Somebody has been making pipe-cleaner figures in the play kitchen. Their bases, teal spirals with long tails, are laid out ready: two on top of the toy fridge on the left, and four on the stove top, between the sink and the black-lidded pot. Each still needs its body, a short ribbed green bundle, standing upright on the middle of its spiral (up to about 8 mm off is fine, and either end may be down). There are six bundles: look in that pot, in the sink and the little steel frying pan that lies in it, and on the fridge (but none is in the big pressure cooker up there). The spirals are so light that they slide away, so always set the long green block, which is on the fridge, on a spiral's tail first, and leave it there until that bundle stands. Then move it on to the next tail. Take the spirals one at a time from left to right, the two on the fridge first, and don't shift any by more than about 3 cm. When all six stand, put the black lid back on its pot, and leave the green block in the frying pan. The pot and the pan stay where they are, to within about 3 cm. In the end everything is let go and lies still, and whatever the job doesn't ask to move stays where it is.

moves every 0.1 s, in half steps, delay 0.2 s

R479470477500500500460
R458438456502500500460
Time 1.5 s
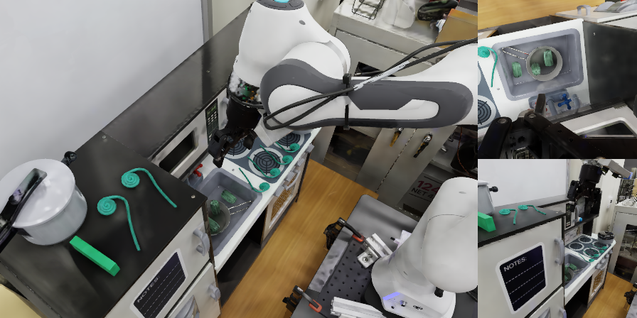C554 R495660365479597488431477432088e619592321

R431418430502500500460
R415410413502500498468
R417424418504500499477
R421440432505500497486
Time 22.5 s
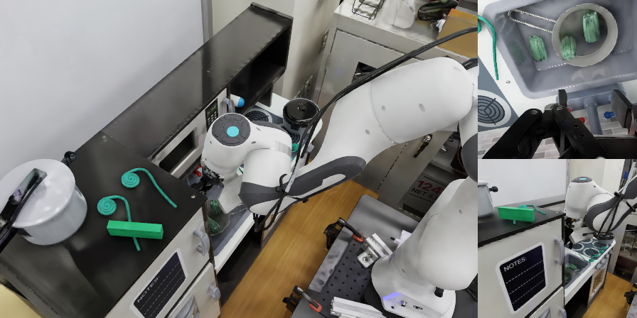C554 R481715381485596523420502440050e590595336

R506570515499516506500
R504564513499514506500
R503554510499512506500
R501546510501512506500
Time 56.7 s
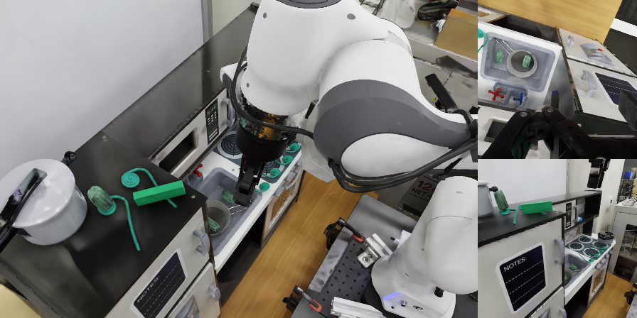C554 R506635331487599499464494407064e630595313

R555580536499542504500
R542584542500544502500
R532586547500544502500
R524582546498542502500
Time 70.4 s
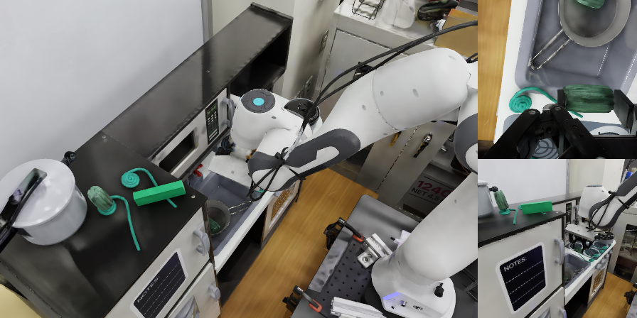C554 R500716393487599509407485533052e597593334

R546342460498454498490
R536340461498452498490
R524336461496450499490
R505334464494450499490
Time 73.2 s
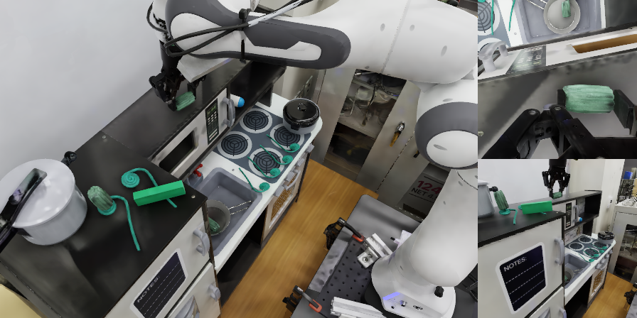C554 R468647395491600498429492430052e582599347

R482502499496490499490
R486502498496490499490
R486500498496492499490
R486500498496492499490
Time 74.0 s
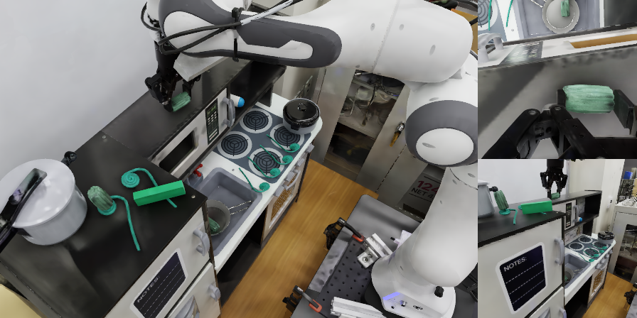C554 R465647395492600496432491427052e579601349

hold
R501498496
R503498496
hold
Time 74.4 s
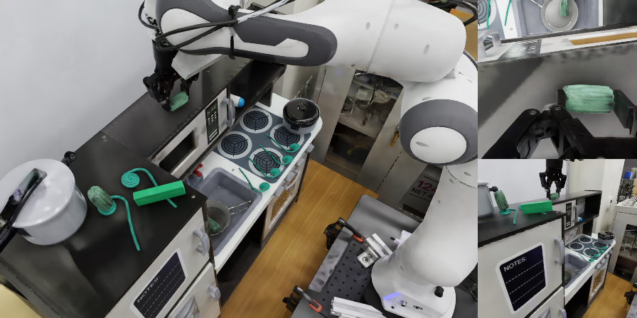C554 R464647395492600495433491426052e578602350

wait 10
R504502499
R504502499
R502502500
R502502500
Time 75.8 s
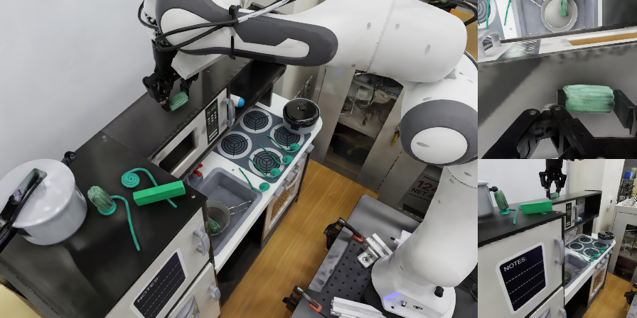C554 R465647394492600495433491426052e578602349

hold
hold
hold
hold
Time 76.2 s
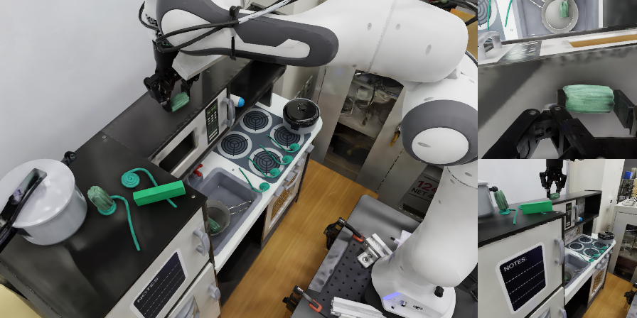C554 R465647394492600495433491426052e578601349

hold
R496500499500500500520
R496500499500500500520
R496500499500500500520
R496500499500500500514
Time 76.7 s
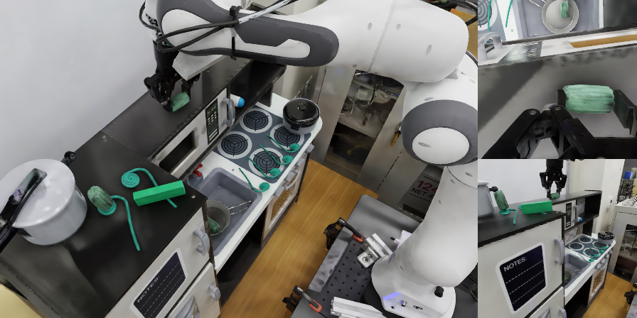C554 R465647395492600496433491427058e578601349

R496500499500500500505
hold
hold
hold
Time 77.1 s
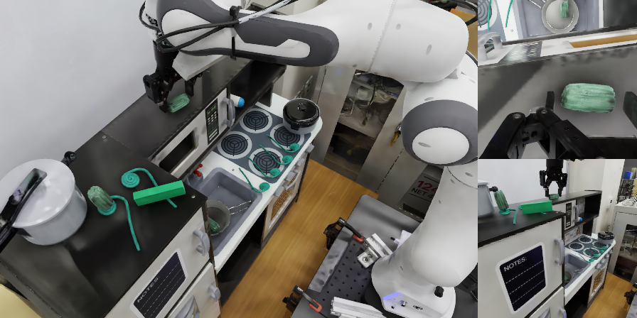C554 R465647394492600496433491427072e578601349

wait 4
R498476502
R498450502
R502444500492512499478
R506450501482526497478
R506468501474538496481
R504482501470542496490
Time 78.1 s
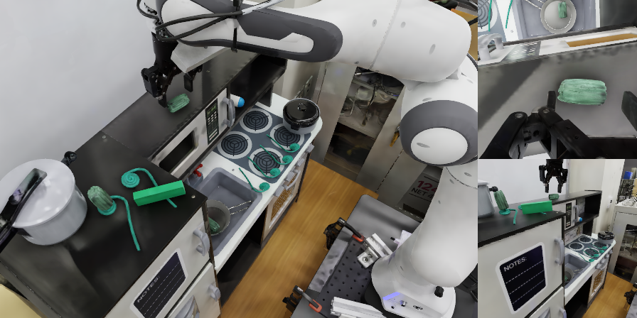C554 R466640394492599494429490430060e577602350

R504488503468544496500
R506490503468544496500
R506488503468544496500
R508486501468544496500
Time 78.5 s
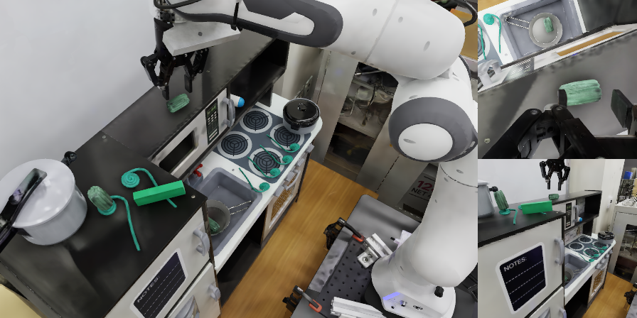C554 R467638393491598482415483450050e575604353

R508486499468546496500
R508486499468546496500
R510486499468546496500
R512488500468544496500
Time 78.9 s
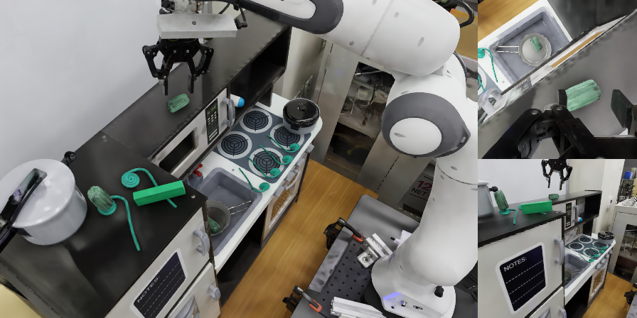C554 R467637393487595471406479475050e575605356

R514490500466544495500
R516492498467546493500
R518494499467546493500
R520494499469546494500
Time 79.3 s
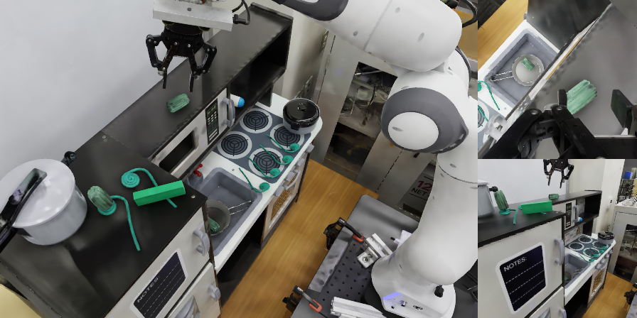C554 R467635393480589460402478500050e577605358

R518492501471546494500
R516492504472548496500
R513494506472550496500
R513496508472550496500
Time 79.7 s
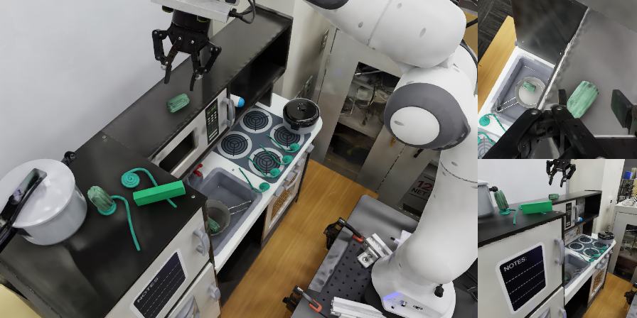C554 R468633394473583451405484525050e580604358

R511500510470550496500
R511502510470550496500
R509508507472546496500
R507514505476542497500
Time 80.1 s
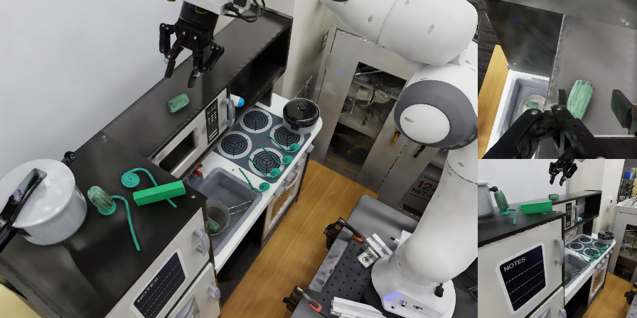C554 R468633396462576448413491549050e584602356

R506516503478536497500
R508512499486526498500
R511506495492516499500
R511500495496510499500
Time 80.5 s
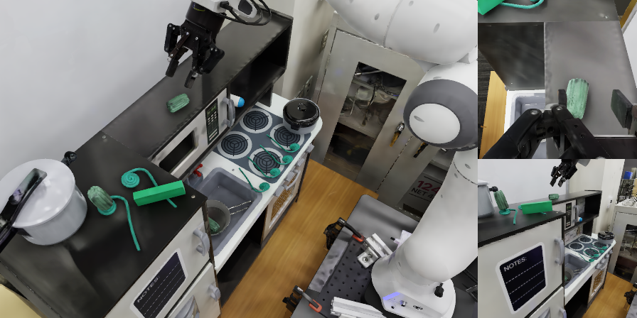C554 R467635398455572447423499564050e586600355

R511498495498508502500
R508498497498506502500
R508498499
R508498499
